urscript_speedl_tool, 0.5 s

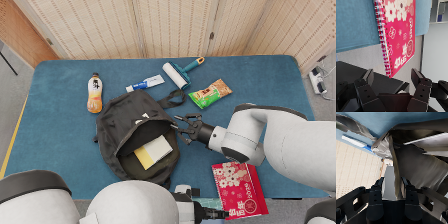R 20 736 270, -84 27 46, -42 21 -88, 30. L 171 824 -62, 83 56 -5, 56 -83 -3, 66. Camera 863, -2 92 40, 100 2 0

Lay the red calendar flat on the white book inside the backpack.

speedl(in_tool([0.002, 0.007, 0.030, -0.08, -0.07, -0.11]), a=5) # right
rq_move(255) # right
speedl(in_tool([0.003, -0.002, 0.084, 0.00, 0.00, 0.00]), a=5) # left
rq_move(58) # left
